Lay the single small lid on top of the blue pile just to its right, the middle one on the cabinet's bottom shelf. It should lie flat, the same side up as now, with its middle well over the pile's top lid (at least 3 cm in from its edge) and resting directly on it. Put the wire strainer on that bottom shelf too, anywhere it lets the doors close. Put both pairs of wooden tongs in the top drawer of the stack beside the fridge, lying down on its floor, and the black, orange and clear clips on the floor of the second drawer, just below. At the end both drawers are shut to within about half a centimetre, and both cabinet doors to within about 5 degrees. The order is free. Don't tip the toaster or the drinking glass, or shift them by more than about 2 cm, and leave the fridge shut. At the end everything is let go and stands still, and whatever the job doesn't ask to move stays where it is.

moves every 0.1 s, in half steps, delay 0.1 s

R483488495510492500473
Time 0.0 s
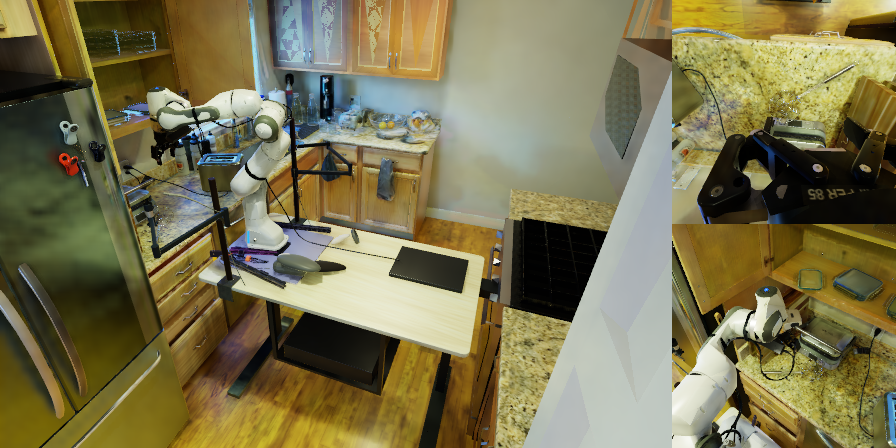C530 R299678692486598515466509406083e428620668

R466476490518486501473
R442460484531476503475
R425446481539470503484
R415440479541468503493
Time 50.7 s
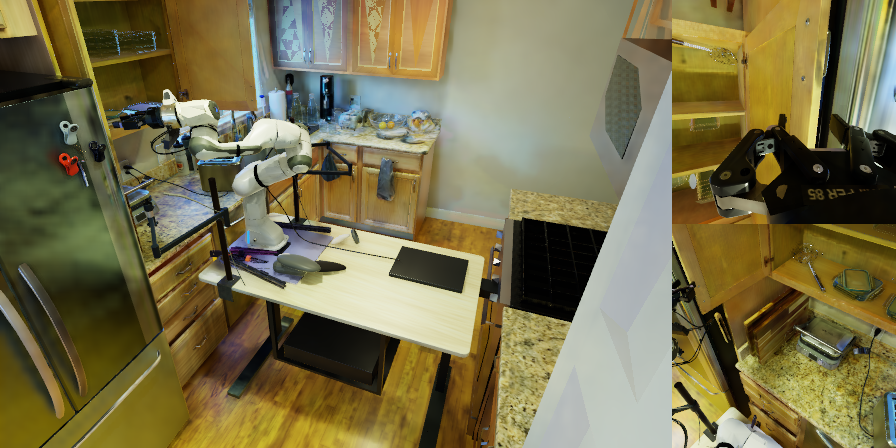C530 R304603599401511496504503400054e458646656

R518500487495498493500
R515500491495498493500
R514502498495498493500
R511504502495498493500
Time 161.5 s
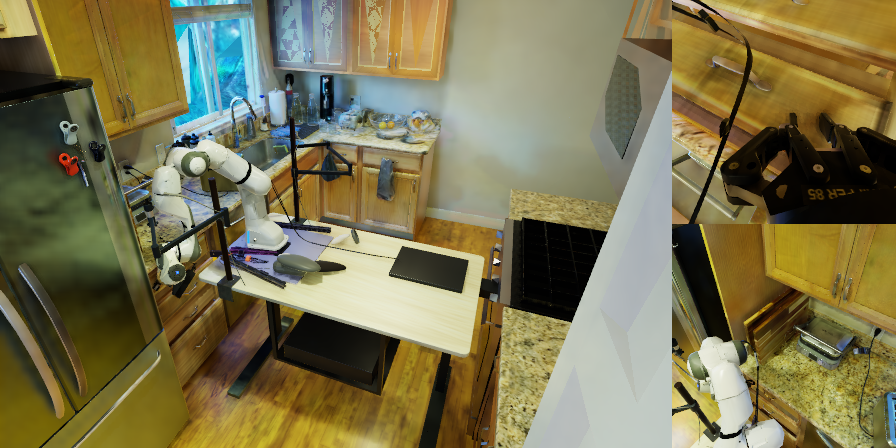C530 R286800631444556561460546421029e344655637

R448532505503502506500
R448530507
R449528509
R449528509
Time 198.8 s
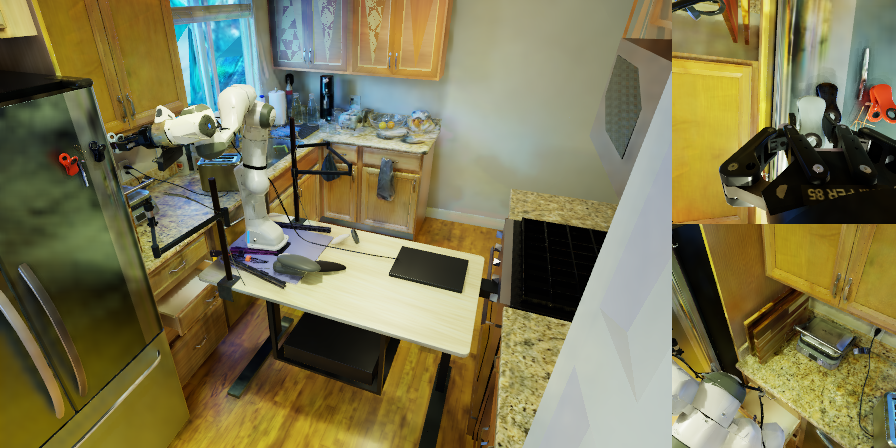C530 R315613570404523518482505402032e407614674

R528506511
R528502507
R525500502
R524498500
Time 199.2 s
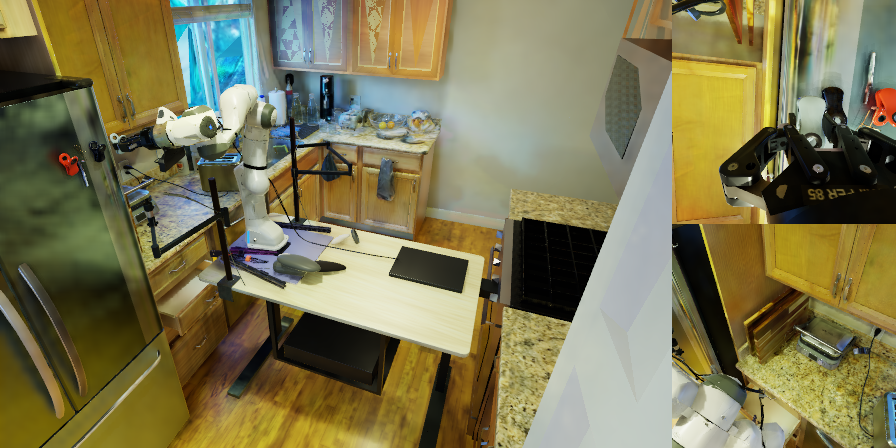C530 R315614572405523520481505402032e408614674

R524498498
R524498498
R522498496
R517498495
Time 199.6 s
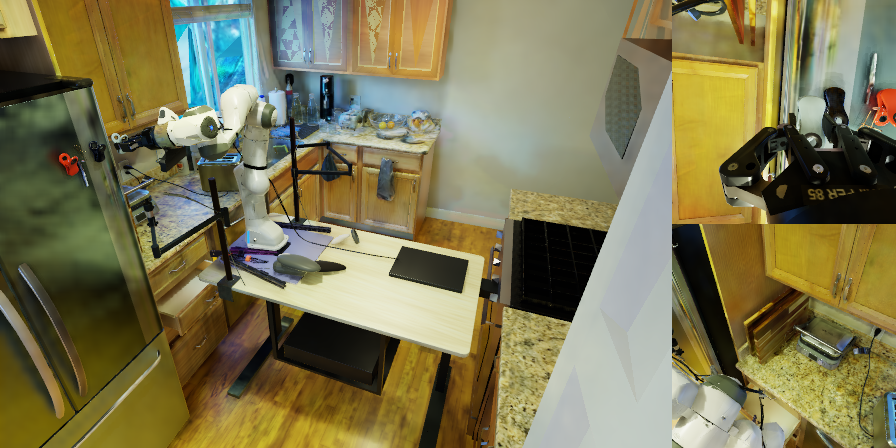C530 R317614573405523521480506402032e408614675

R509498494
R501496496
R497496496
R495496497
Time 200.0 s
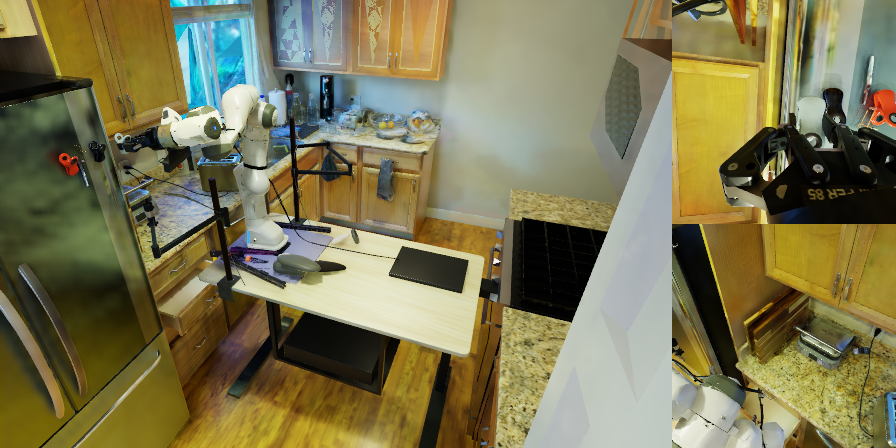C530 R319614573405522521480506402032e409614675

R495498495
R495500495
R495502497
R495502497
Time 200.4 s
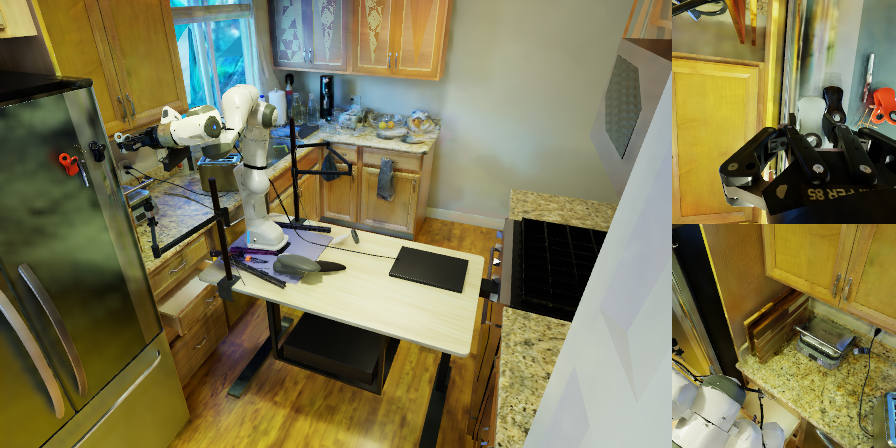C530 R319613573405522521480506402032e409614674

hold
hold
hold
hold
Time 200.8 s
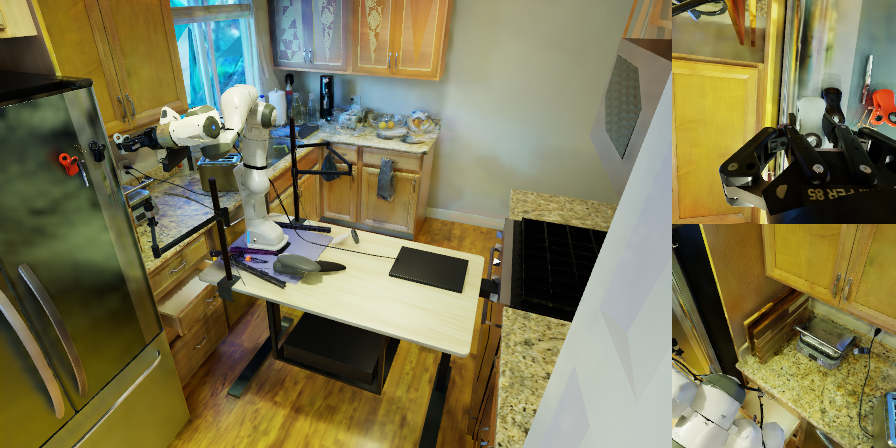C530 R318614572405523521480506402032e408614674

hold
hold
hold
R498522521499500492490
R495546540499502484490
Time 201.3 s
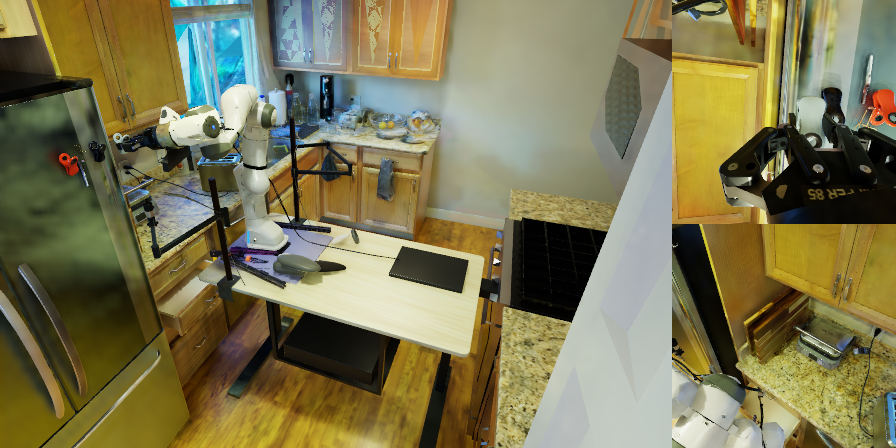C530 R318614572405523521480507402032e408614674

R493554550498502480490
R491562561498502480490
R491568565496500478490
R492576570496500476490
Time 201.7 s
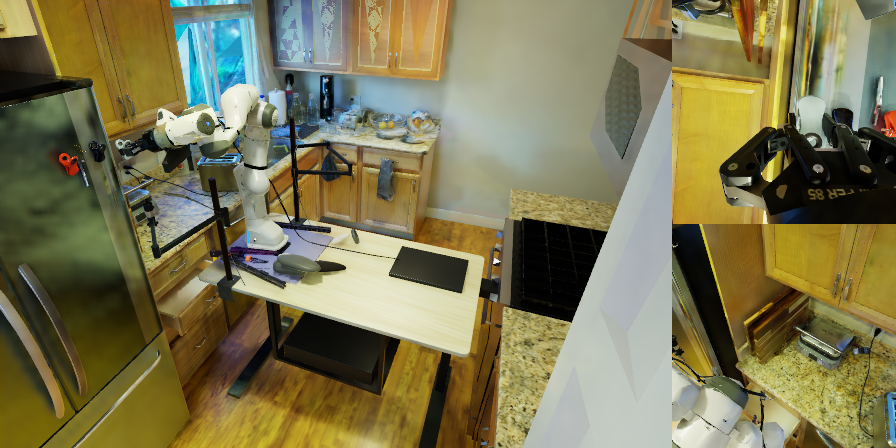C530 R316622578409534524478509403032e410614676

R497562560497500482490
R497564562497500482490
R495570562496500480490
R493582564496498476490
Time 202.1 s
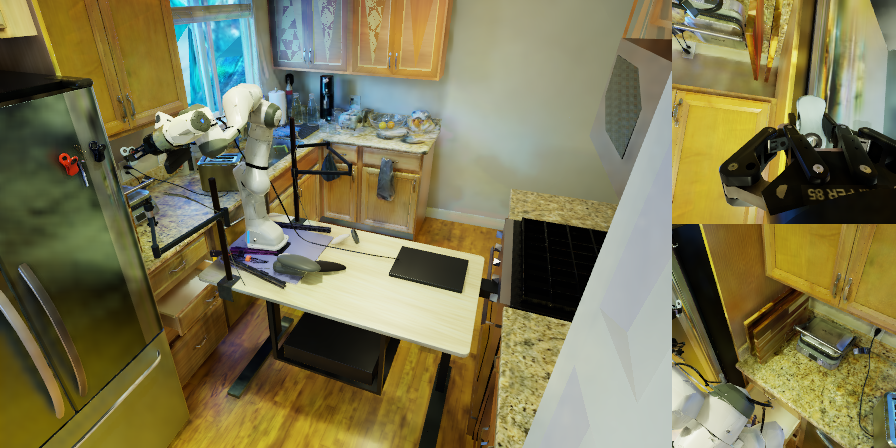C530 R315631586414545526477511403032e413614681

R494568554495498483490
R494570554494498481490
R494574556494500479490
R493584560493500475490
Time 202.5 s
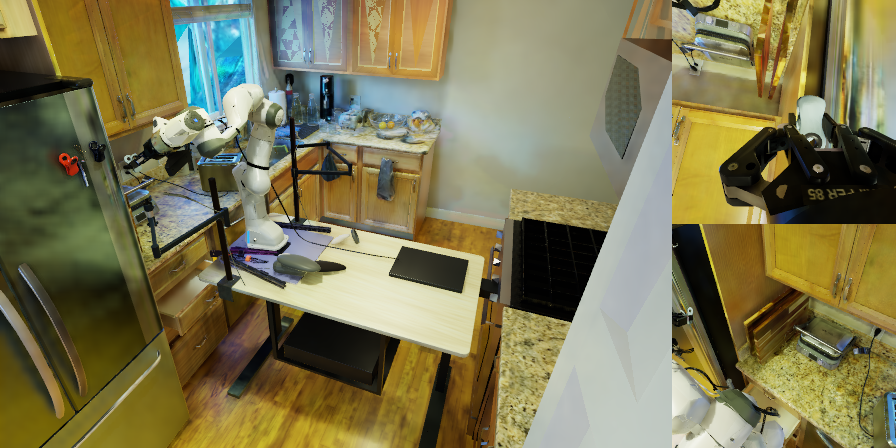C530 R313641593420554527476513404032e415614685

R493570552494500481490
R493574550493500481490
R493578550492500479490
R492588554491502475490
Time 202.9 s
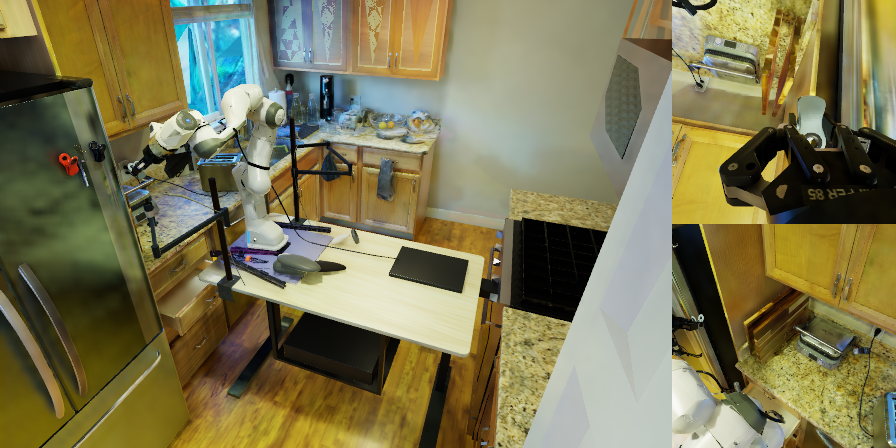C530 R311649599426562528476514404032e416614687

R494574546493500481490
R492576544493502481490
R491582542492502479490
R490592545492502477490
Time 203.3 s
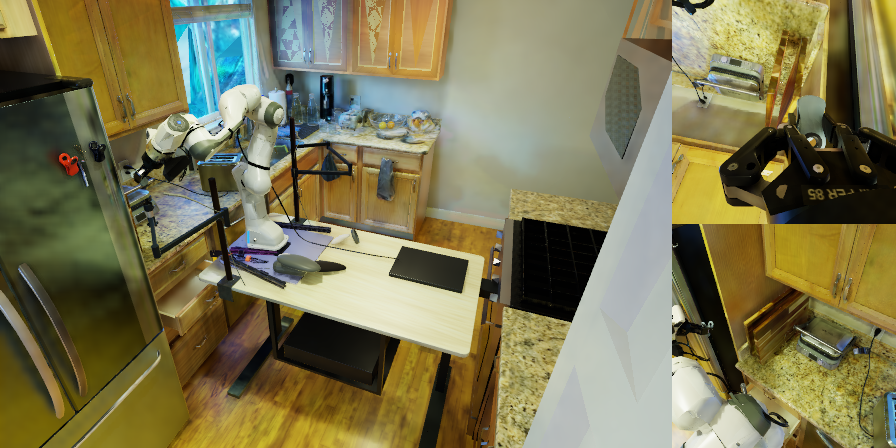C530 R308661606435571529475516404032e415614689

R492576536491502481490
R490580532491502481490
R489586528490502479490
R483596529490504477490
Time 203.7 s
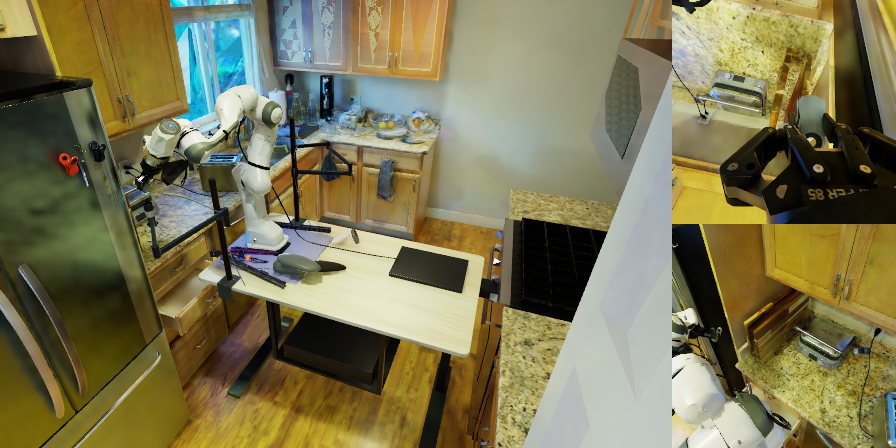C530 R306670611443577529474517405032e414614690

R485584521493504481490
R480588516493504481490
R479592510491506481490
R475602511490506479490
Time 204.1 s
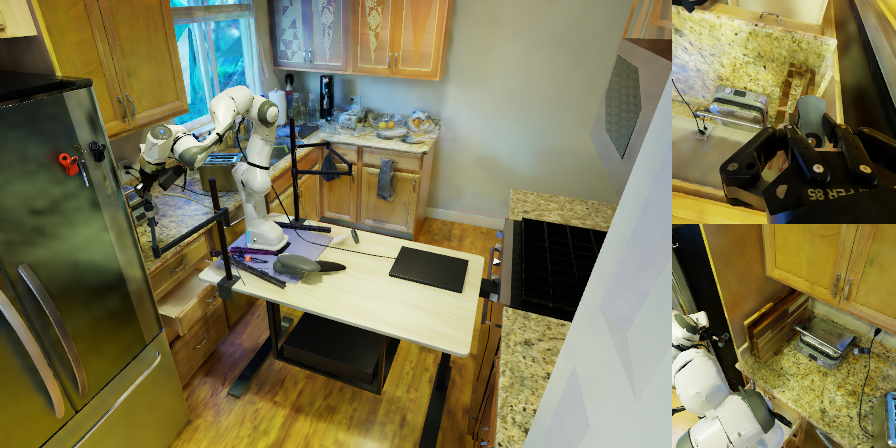C530 R303682615452583529473518405032e410613689

R479586510491506481490
R479590510493506483490
R481592507493506483490
R483602505493506483490
